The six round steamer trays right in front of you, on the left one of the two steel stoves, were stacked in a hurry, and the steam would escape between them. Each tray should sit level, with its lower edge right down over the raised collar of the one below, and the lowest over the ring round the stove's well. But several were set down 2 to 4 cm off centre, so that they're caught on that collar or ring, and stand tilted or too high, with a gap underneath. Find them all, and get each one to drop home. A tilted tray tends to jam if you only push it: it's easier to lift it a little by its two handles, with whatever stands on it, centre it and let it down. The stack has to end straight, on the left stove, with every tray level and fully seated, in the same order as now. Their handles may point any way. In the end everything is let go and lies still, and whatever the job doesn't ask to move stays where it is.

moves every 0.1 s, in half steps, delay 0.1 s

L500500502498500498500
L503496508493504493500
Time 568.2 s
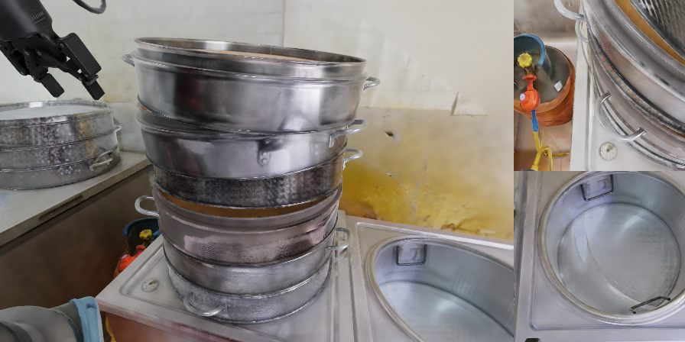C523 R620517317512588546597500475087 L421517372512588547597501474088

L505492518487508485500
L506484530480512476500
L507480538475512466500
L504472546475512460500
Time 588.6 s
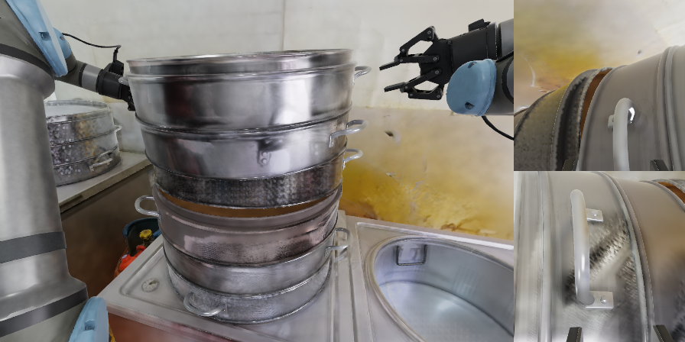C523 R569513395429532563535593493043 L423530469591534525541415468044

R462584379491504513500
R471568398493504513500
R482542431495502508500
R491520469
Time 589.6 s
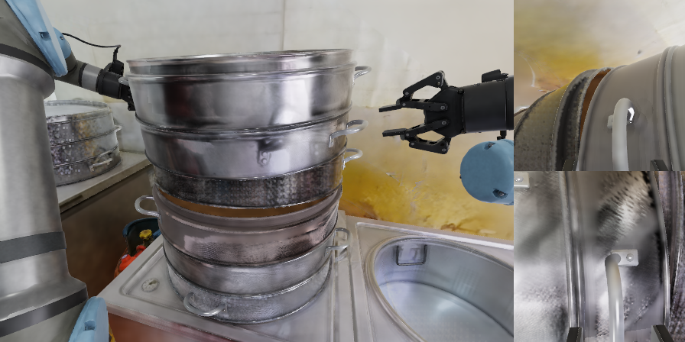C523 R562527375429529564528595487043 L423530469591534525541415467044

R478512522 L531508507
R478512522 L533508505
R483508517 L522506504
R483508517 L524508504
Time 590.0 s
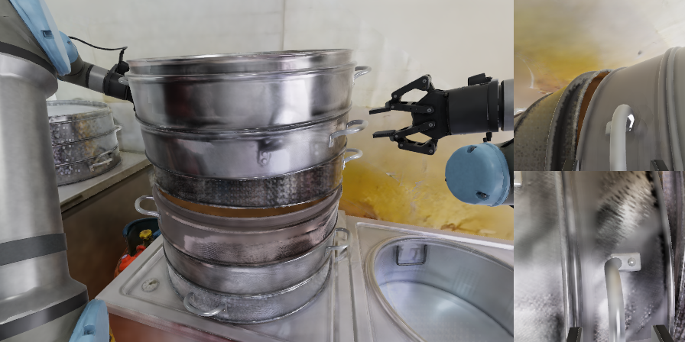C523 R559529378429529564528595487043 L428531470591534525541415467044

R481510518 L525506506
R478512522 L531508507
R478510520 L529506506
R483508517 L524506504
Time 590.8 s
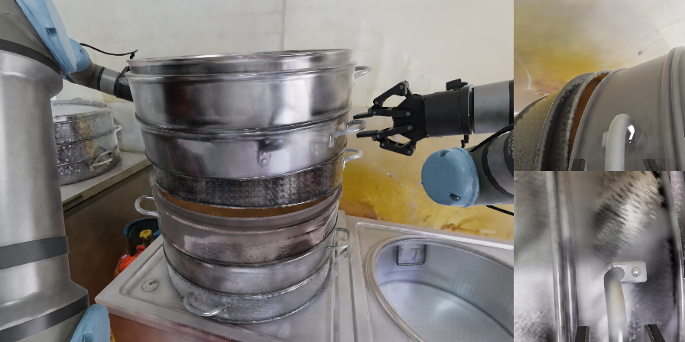C523 R554531383429529564528595487034 L434533471591534525541415467035

R500500500500500500487 L500500500500500500487
R500500500500500500494 L500500500500500500494
R500500500500500500489 L500500500500500500489
R502500500500500500494 L500500500500500500494
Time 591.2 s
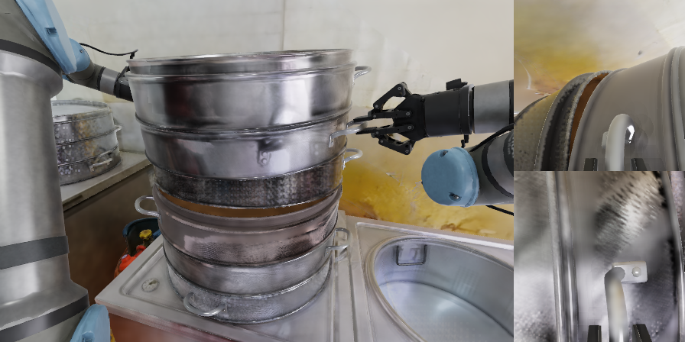C523 R554531383429529564528595487021 L434533471591534525541415467021

R502500500500500500488 L498500500500500500489
R502500500500500500493 L498500500500500500494
R500500498500500500484 L498500500500500500485
R500498498500500500488 L500498500500500500488
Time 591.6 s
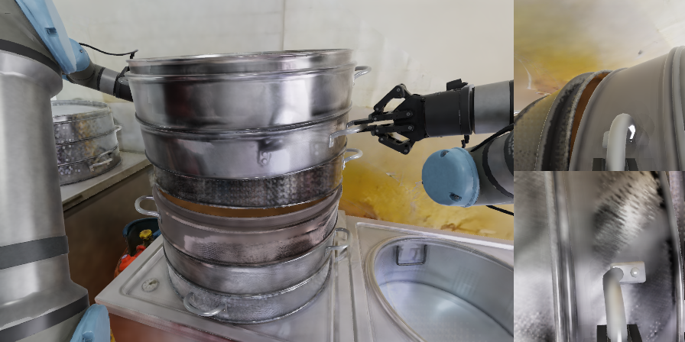C523 R554531383429529564528595487011 L434533471591534525541415467013

R500496498500500500488 L500498500500500500488
R500492500500500500488 L500498502498500500488
R500488502496500502490 L500498504496500502490
R500484504494500502490 L502498506494500502490
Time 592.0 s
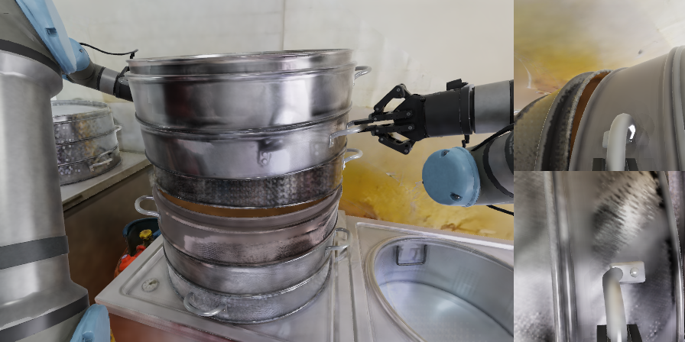C523 R554531383429530563528595486011 L434533471591535524541415468013

R502478506492500505490 L503498508492500503490
R502476506494500502490 L503496508492500503490
R502474506494500504490 L503496508492500503490
R502480502 L502498504
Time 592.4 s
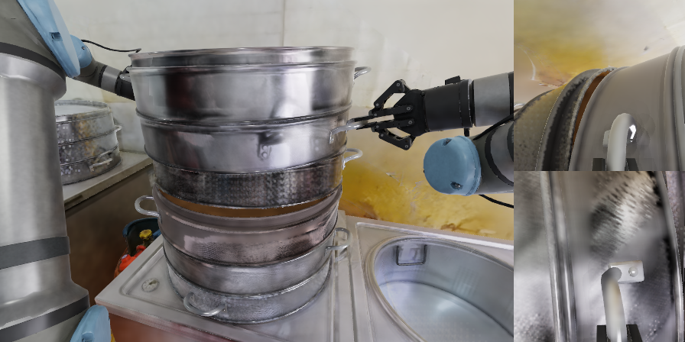C523 R554529384428532562526595481011 L434533472590538522543414472013

R502480502496500502490 L502498504494500502490
R502482502496500502490 L502498504494500502490
R502478504 L502498506494500502490
R502478504498500504490 L502498506496500502490
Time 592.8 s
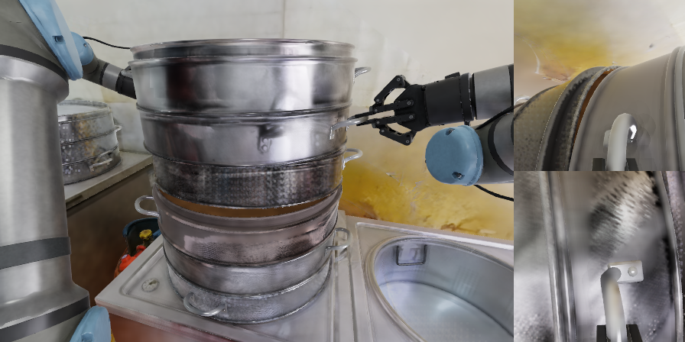C523 R554528385428533561524594477011 L435533473589540521544414476013

R502482504498500502490 L502500504496500502490
R502482502496500502490 L502498504496500502490
R500484502 L502498504496500500490
R500482502498500502490 L502498504496500500490
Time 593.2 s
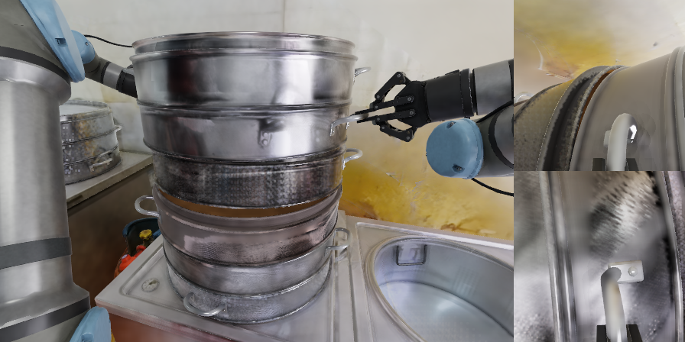C523 R555526385428535560523594474011 L435533474589542520546414478013

R502482502 L502498504496500500490
R502482502498500502490 L502496502
R502484500 L502496502
R500480500 L502490502
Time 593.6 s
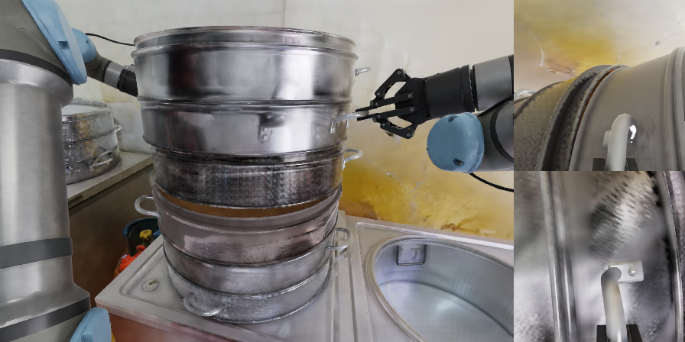C523 R555526386427535559523593472011 L435533474589542519546413480013

R500476500 L502484504
R500478500 L502484504
R500482500 L502490502
R500488498 L502496502
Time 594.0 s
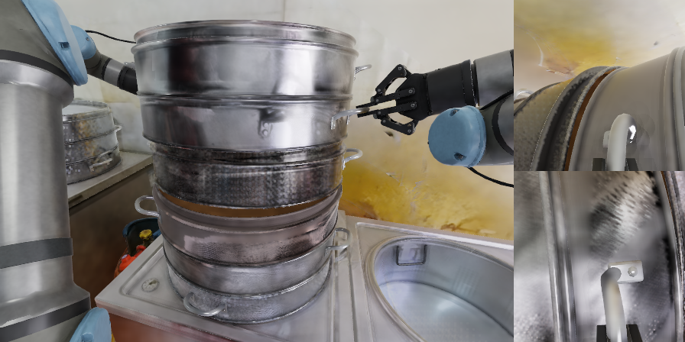C523 R555524386427535559522593472011 L435531474589543519546413480013

R500488498 L502496502
R500488498 L502496502
R500488498 L502496502
R500490500 L500496500
R500492500
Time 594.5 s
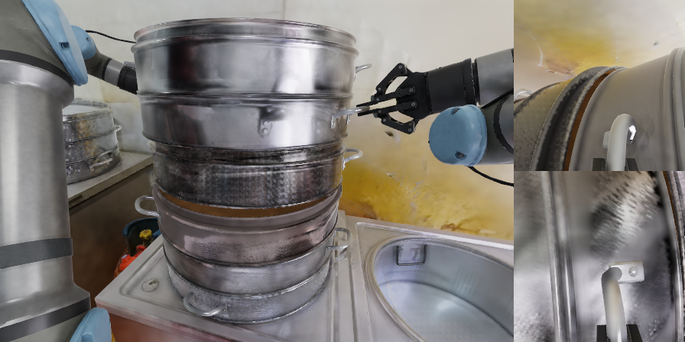C523 R555523386427535559522593472011 L435531474589542519546413480013

R500496500
hold
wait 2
R503500510 L503500510498500500490
R506500520 L506502520
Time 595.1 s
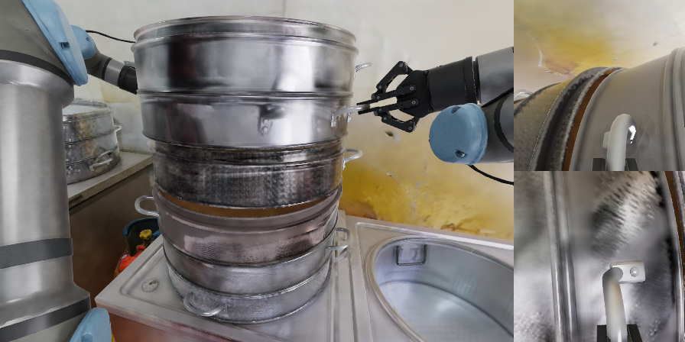C523 R555522386427534559522594473011 L435531475589542519546413480013

R508502525 L508504525
R508506523 L508508521
R505506518 L505506516
R503512510 L503510508
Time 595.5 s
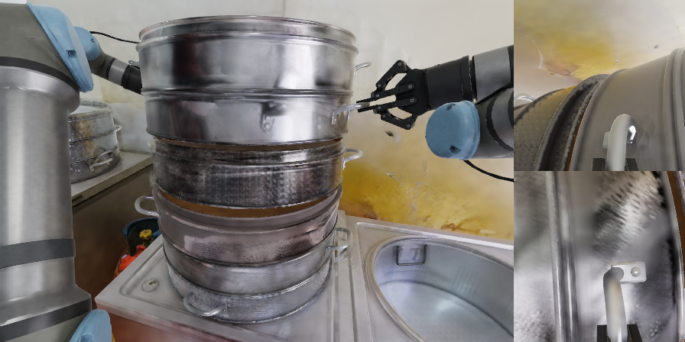C523 R556522390427534559522594473011 L437531478589543519546413480013

R502518502 L500516502
R502522500 L500520500
R502522498 L500518498
R500520500 L500516498
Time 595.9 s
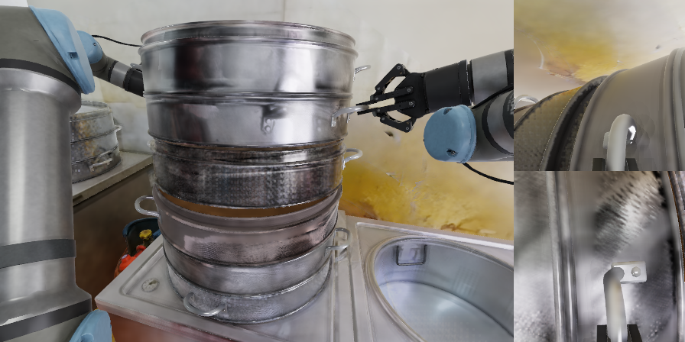C523 R556524390427534559522594473011 L437533479589543518546413480013

R500518500 L500514498
R500516500 L498510498
R500516498 L500508498
R500516500 L500506498
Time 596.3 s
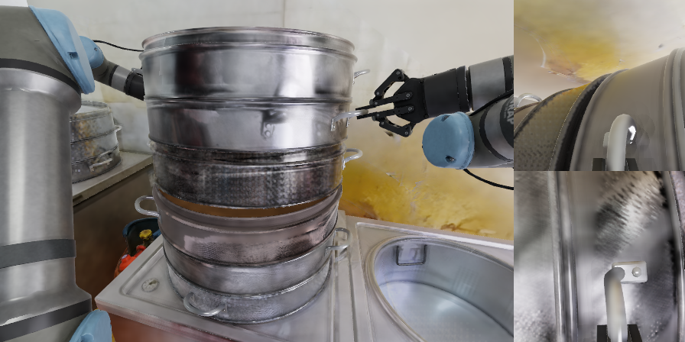C523 R556526390427534559522594473011 L437536479589542518546413481013

R502516500 L498506498
R502514500 L498504498
R502512500 L500504498
R502512500 L498502498
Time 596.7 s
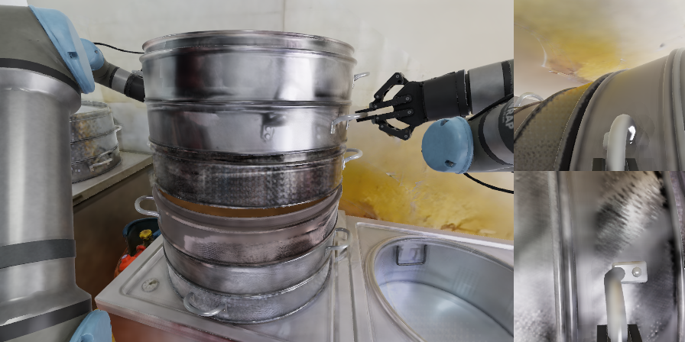C523 R556527390427534559522594473011 L437537479589542518546413481013

R502512500 L498504498
R502512500 L498502498
R500512500 L498504498
R500512500 L498504498
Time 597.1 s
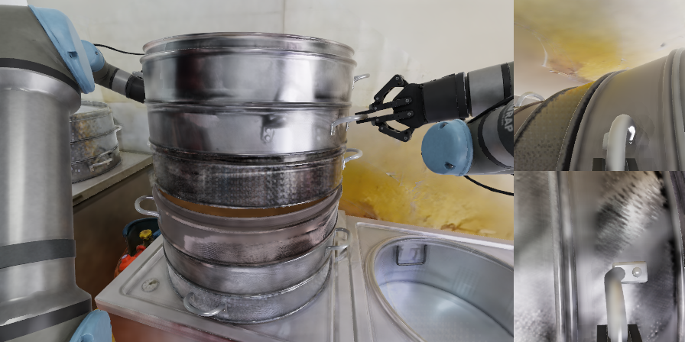C523 R556528390427534559522594473011 L437538478589542518546413481013

R500512500 L498504498
R500512502 L498504498
R500514502 L498504498
R502514500 L498504498
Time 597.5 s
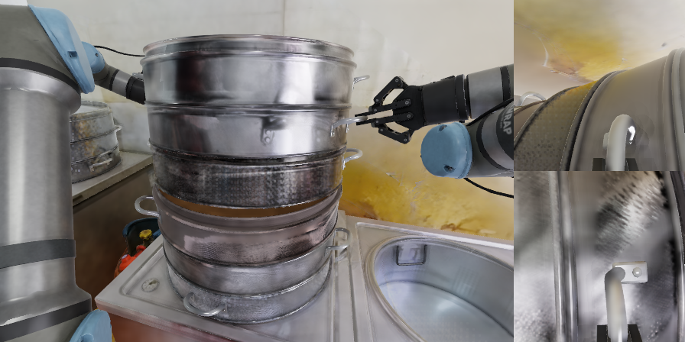C523 R556529390427534559522594473011 L437539478589542518546413481013

R502512500
R500510500
R500508500
R500508500
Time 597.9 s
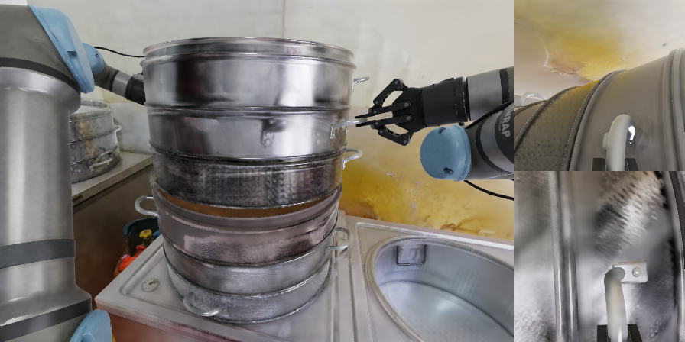C523 R556530389427534559522594473011 L437540478589542518546413481013

R500506502
hold
hold
hold
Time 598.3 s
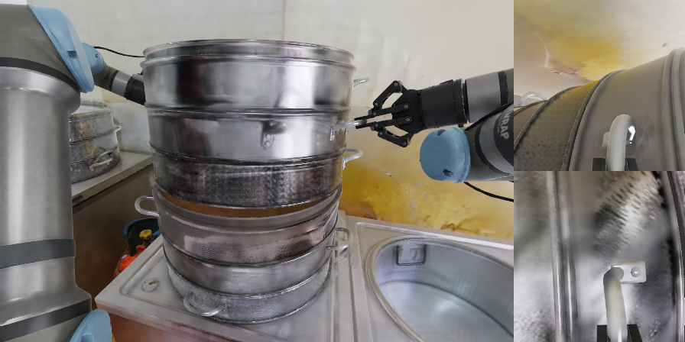C523 R556531390427535559522594473011 L437540478589542518546413481013

hold
R500500500498500500532 L500500498500500500532
R502498500498500500532 L500500498500500500532
R502498498498500500532 L500500500500500500531
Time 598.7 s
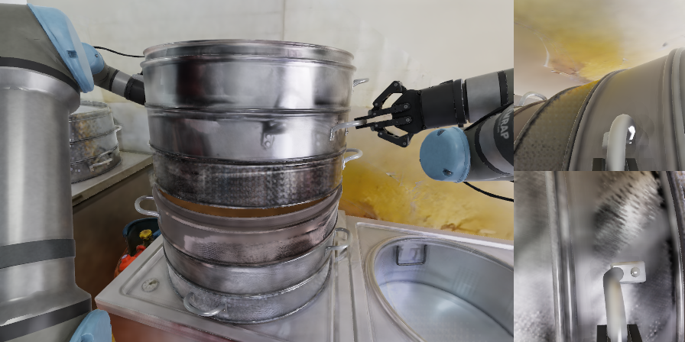C523 R556531390427535559522594472022 L437538478589542519546413480024

R502502498500500500521 L500508500498500500519
R509500491498500500509 L490504497498500500507
R517494487 L482494496
R523490482 L473486494
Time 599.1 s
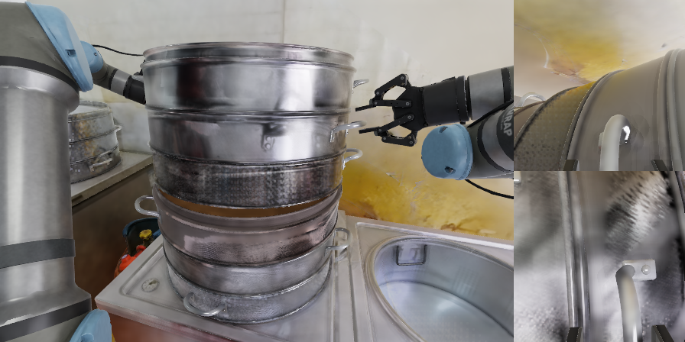C523 R558529389427534559522594473043 L435538478589543519546413480044

R521488482 L474484496
R521488482 L474486496
R519490482 L478488496
R519492484 L478488496
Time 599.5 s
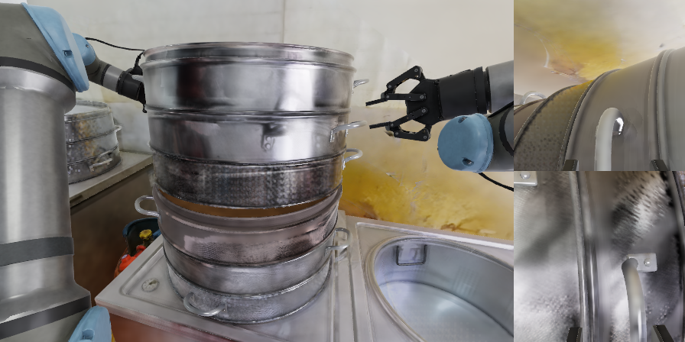C523 R561525386427534559522594473043 L431535477589543519546413480044

R519490482 L476488496
R521488482 L474484496
R523488482 L473484494
R523490482 L473486494
